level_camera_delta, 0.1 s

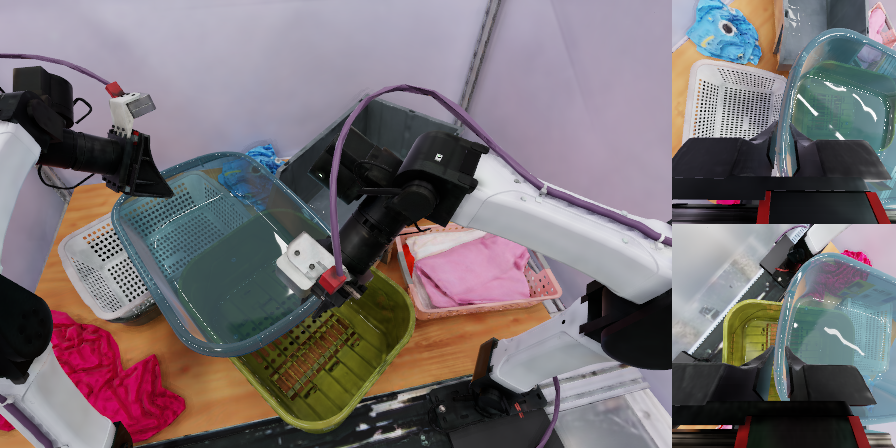R -34 441 228, -62 63 -47, -73 -25 63, 18. L -306 450 465, 61 65 46, 75 -28 -60, 17. Camera 717, 0 76 65, 100 0 0

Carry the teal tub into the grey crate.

R527505508500506500482 L538503516500503500483
